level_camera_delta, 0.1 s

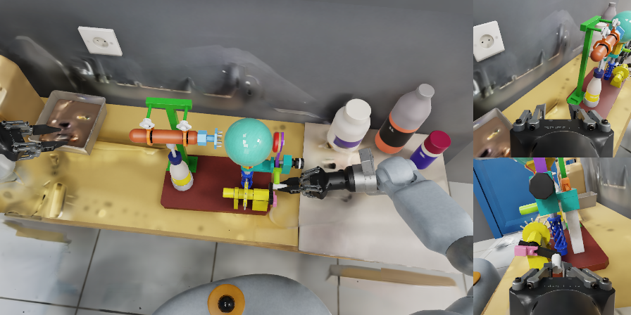R 123 940 398, -96 28 0, 7 25 97, 16. L -408 737 438, 69 57 45, 55 0 -84, 40. Camera 991, 0 89 46, 100 0 0

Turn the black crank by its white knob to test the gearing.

R501516484499499499484 L500500500500500500499
